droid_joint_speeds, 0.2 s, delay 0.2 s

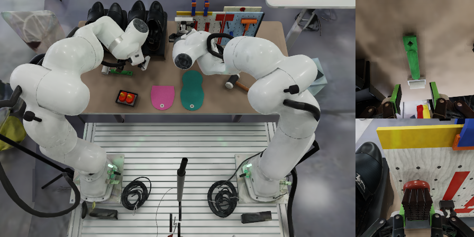R joints 44 15 -8 -113 -91 149 118, 619 -19 164, 85 -1 -52, -1 -100 1, 31. L joints -21 3 -1 -129 32 121 57, 493 311 74, 5 46 -89, -99 13 0, 48. Camera -262 12 1175, 39 0 -92, 0 -100 0

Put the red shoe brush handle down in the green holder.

[0.00, 0.04, 0.00, 0.00, -0.07, 0.00, 0.09, 1.00, 0.00, 0.00, 0.00, 0.00, 0.00, 0.00, 0.00, 0.42]
